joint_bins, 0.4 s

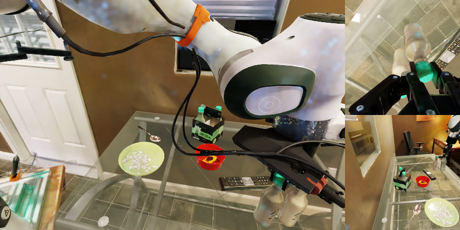R joints -13 25 -7 -97 10 134 -35, 680 -218 201, 19 2 -98, -16 99 -1, 26. Camera 338 -379 544, 33 80 -51, 93 -38 1

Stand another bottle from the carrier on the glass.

127 136 129 127 130 137 125 2
